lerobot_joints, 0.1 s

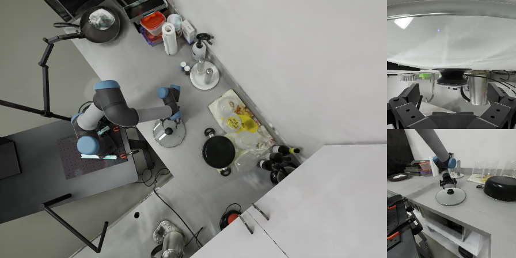R joints -195 -44 93 -81 -142 -26, 456 -181 63, -70 -63 -32, 67 -74 0, 85. Camera 490 -398 1473, 7 7 -100, 79 -61 1
{"j1.pos": -194.5, "j2.pos": -43.7, "j3.pos": 93.0, "j4.pos": -81.1, "j5.pos": -142.1, "j6.pos": -26.1, "grip.pos": 100}

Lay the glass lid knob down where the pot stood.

{"j1.pos": -196.7, "j2.pos": -44.6, "j3.pos": 97.3, "j4.pos": -85.9, "j5.pos": -144.0, "j6.pos": -28.0, "grip.pos": 100}
